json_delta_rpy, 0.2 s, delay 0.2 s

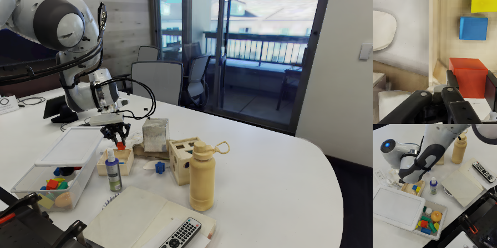R 635 179 114, 7 -11 -99, -51 85 -13, 30. Camera 7 -536 648, 78 45 -44, 50 -87 -1

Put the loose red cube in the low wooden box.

{"arm": {"position": {"x": 0.1, "y": 0.4, "z": -0.1}, "grip": 0.00}}
